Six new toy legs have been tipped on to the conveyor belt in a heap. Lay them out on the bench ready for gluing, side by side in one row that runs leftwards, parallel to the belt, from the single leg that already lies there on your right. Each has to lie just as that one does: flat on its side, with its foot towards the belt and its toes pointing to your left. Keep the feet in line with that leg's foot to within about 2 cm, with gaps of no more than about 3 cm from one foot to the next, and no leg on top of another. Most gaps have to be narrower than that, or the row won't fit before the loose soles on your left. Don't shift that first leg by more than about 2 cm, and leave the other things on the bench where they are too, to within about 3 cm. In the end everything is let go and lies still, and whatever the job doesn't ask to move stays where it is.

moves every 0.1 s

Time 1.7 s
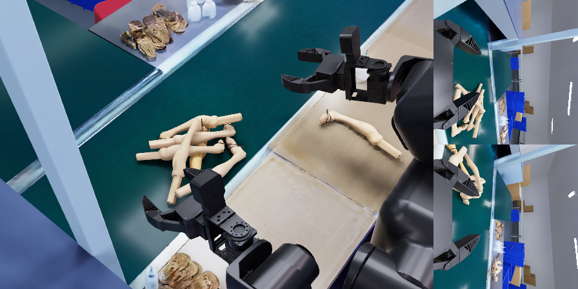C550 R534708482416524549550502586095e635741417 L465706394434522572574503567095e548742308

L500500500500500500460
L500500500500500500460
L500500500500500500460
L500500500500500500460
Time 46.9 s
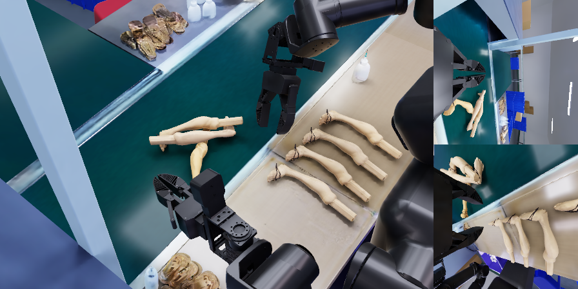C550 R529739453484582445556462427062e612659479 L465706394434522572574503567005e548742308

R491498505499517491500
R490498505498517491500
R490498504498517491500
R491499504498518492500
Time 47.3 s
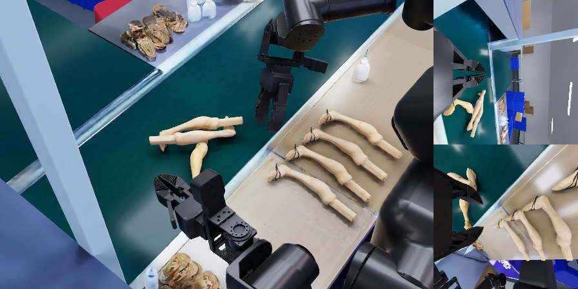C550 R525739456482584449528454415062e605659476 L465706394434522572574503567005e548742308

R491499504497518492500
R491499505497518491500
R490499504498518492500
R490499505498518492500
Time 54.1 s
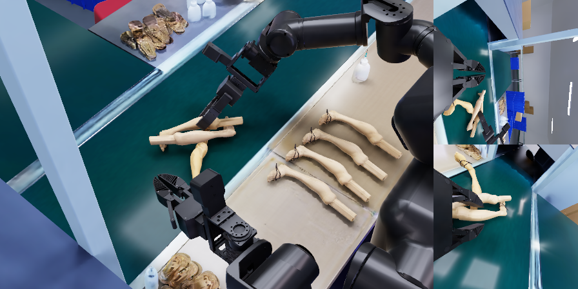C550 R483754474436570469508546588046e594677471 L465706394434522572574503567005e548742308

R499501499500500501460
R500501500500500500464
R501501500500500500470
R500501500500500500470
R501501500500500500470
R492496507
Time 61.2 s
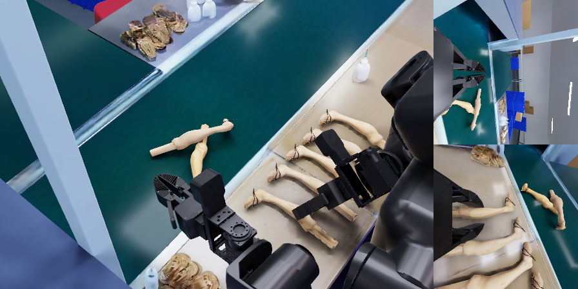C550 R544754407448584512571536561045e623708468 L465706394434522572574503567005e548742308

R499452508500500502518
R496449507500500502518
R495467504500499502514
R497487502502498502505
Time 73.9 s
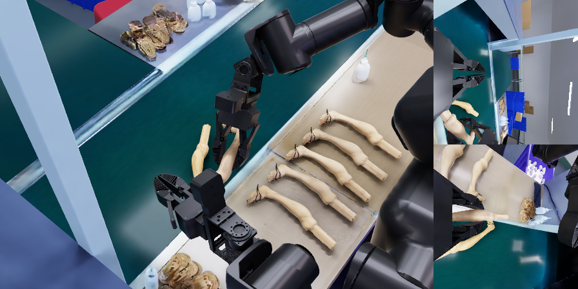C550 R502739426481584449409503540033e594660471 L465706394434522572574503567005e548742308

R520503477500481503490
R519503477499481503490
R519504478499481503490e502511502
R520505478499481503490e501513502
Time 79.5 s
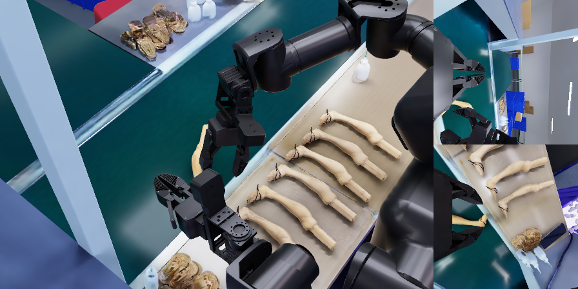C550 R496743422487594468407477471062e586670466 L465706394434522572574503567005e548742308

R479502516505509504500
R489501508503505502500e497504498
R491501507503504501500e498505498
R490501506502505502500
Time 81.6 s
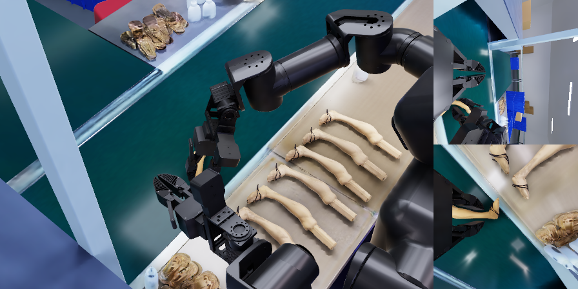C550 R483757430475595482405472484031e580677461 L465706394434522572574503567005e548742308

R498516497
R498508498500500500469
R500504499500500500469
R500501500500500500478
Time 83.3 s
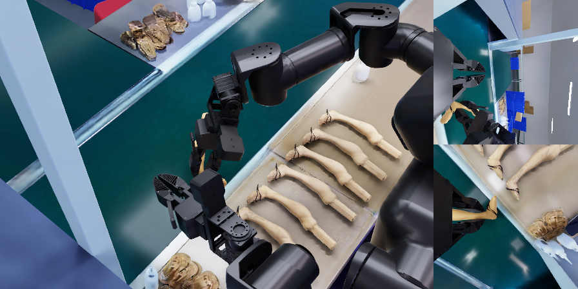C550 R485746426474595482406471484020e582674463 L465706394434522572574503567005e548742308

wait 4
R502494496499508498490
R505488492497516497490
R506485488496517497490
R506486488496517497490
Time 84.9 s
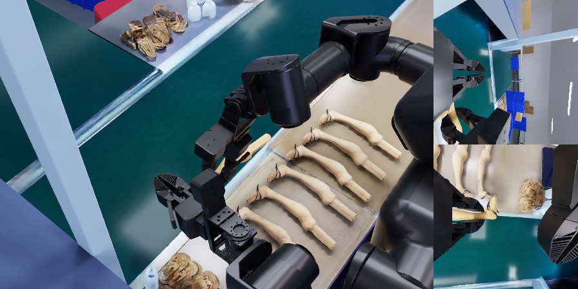C550 R493735415475596488419485557020e575677456 L465706394434522572574503567005e548742308

R509498482495518498490
R506495487496519498490
R507495488496523498490e490476490
R510495483496526497490e491486490
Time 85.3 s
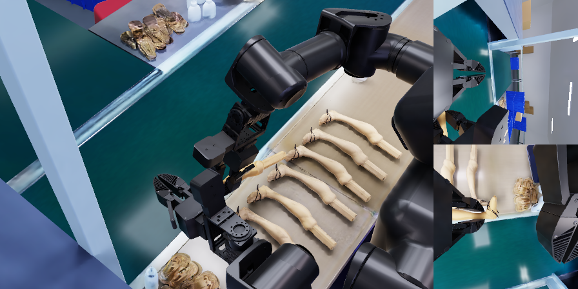C550 R497736408475596489433491573020e571671453 L465706394434522572574503567005e548742308

R511494481495528497490e494488494
R511494480495531497490e499484500
R512497483495533496490e503484505
R513500488496535495490e506489508
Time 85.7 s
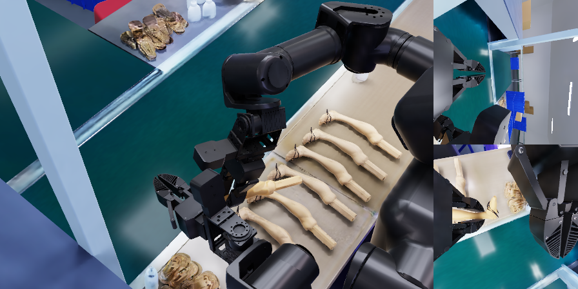C550 R500735399473596487454499589020e571668453 L465706394434522572574503567005e548742308

R514505494497534495490e508497510
R515510494498530495490
R514514491498521496490
R511513488497518497490
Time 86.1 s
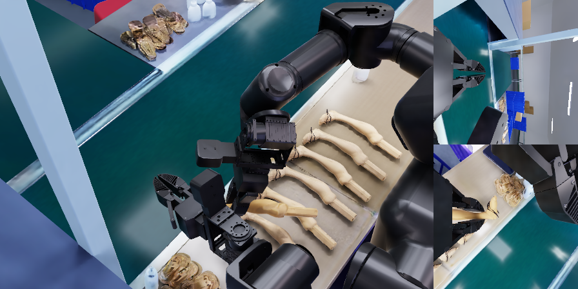C550 R504737396474596493492505600020e574669456 L465706394434522572574503567005e548742308

R510514490497519498490
R510515490497519498490
R510517490496518498490
R509518491496518498490
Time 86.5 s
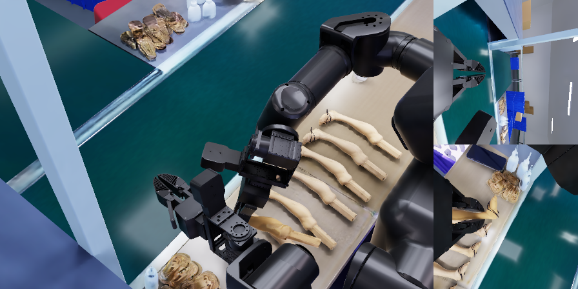C550 R506742392475597495520510597020e576676458 L465706394434522572574503567005e548742308

R507519494497519498490e503511501
R505519495497519499490e502509500
R505519497497518499490
R505520498497518499490
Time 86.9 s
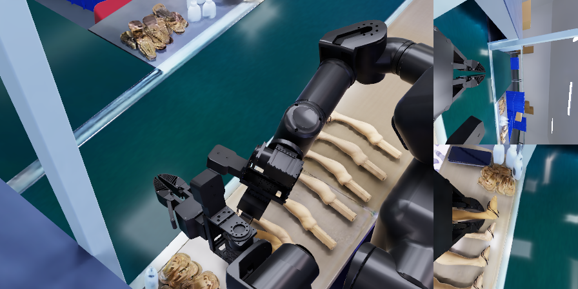C550 R508748390475597497543514589020e577681457 L465706394434522572574503567005e548742308

R503523500498514499490
R503524499498510499490e499509496
R502521499499505499490e498502497
R502516500
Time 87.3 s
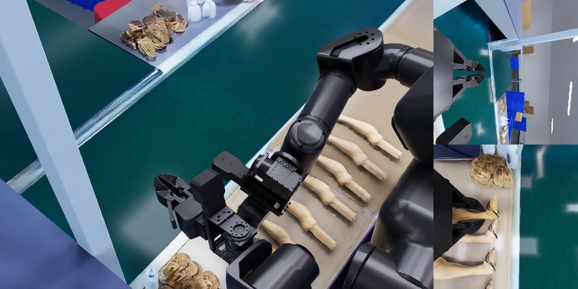C550 R508757390475597498557516581020e577685456 L465706394434522572574503567005e548742308

R499509499501500500514
R498504498501500500512
R495501494500500500510
R493501492
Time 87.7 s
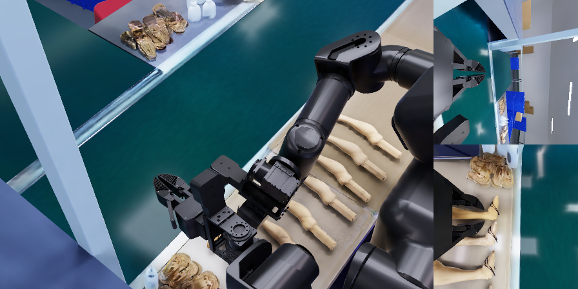C550 R507758388475597498556516581030e576685455 L465706394434522572574503567005e548742308

R494499493
R497497495e493492495
R499482500e496485501
R501469504
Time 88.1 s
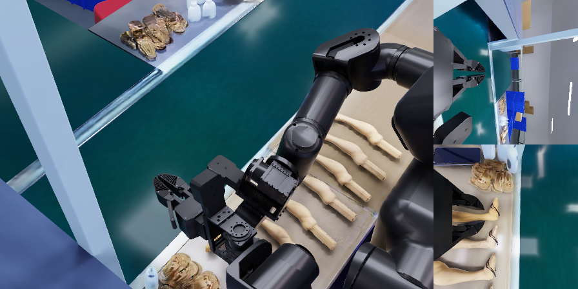C550 R506753386476597498557516581030e574682454 L465706394434522572574503567005e548742308

R500458505
R499455504
R497453503501500501540
R496453504501500501540
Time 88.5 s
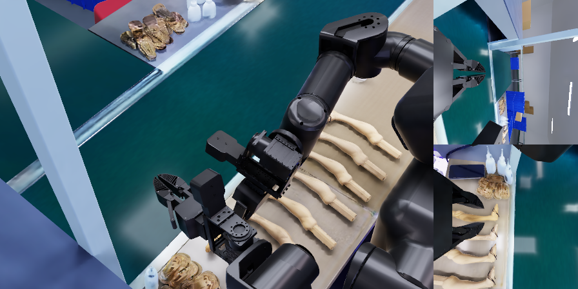C550 R506735388476597498557516581048e574674456 L465706394434522572574503567005e548742308

R497472502500500501540
R498491502500500501537
R502501501500500499526
R501502500500500499516
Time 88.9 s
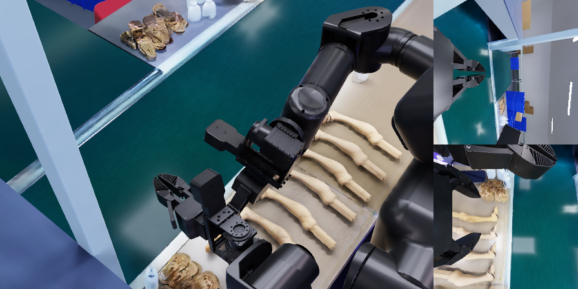C550 R505730388475597498556516581092e574671456 L465706394434522572574503567005e548742308

R500501501500500500506
hold
hold
hold
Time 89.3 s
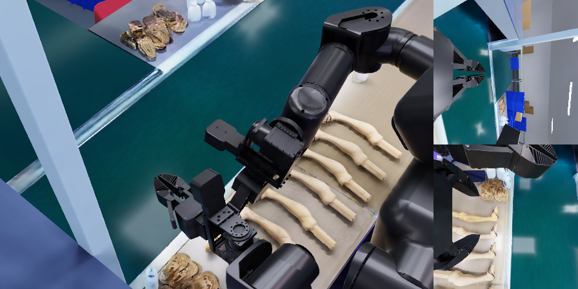C550 R505730388475597498557516581095e574671456 L465706394434522572574503567005e548742308

hold
hold
hold
hold
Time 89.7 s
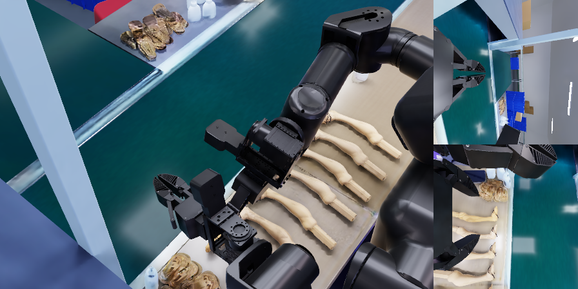C550 R505730388475597498556516581095e574671456 L465706394434522572574503567005e548742308

hold
hold
hold
hold
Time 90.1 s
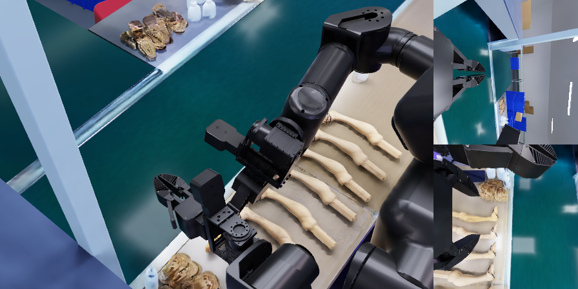C550 R505730388475597498556516581095e574671456 L465706394434522572574503567005e548742308

done
